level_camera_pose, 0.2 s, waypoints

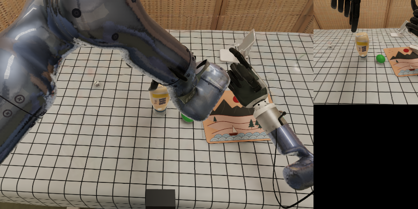R 193 430 429, -39 -90 18, -4 21 98, 67, tips -18 88 127, -32 143 142, -36 80 97, -44 81 71, -62 81 66. L -31 500 429, -1 100 1, -24 -1 97, 70, tips 3 84 133, 18 141 147, 22 76 85, 36 79 71, 53 80 66. Camera 699, -1 83 56, 100 1 0
R548608357461410518496521598067t500500500i500500500m500500500r500500500l500500500 L492625357499600501476499597070t500500500i500500500m500500500r500500500l500500500

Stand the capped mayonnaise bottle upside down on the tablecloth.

R548608357461410518496521598074t500501499 L485620356499600502475498597078
